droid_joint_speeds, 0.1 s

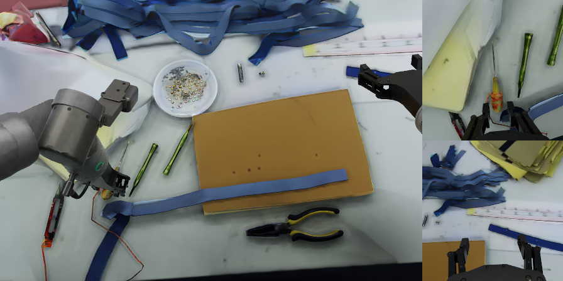R joints -9 20 -1 -124 28 61 -12, 466 -245 165, 80 7 -60, 10 -99 2, 72. L joints -78 48 108 -99 -136 48 51, 354 200 30, 0 0 -100, -38 -93 0, 27. Camera 120 49 856, 34 -3 -94, -8 -100 0

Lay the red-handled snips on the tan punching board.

[0.00, 0.00, 0.00, 0.00, 0.00, 0.00, 0.00, 0.00, -0.20, 0.59, 0.02, -0.44, -0.16, 0.02, 0.20, 0.61]
